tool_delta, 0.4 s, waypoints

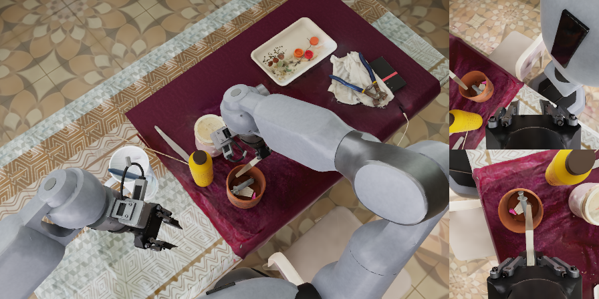R 101 954 359, 20 98 5, -47 5 88, 14. L -107 840 120, 46 88 -9, -24 2 -97, 39. Camera 1158, 0 93 37, 100 0 0

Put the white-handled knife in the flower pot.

R520475472478465444486 L500500500499499501499
